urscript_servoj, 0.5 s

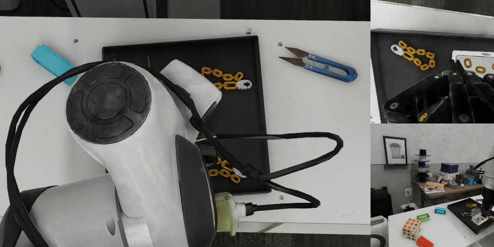R joints 11 30 -6 -122 -9 151 7, 569 35 56, 0 -11 -99, -11 99 -11, 2. Camera 448 5 858, 22 2 -98, 1 -100 -2
servoj([0.1837, 0.5170, -0.0999, -2.1228, -0.1640, 2.6272, 0.1227])
rq_move(249)

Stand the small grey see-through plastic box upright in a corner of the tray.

servoj([0.1649, 0.5810, -0.0843, -2.1011, -0.1351, 2.6822, 0.1185])
rq_move(255)
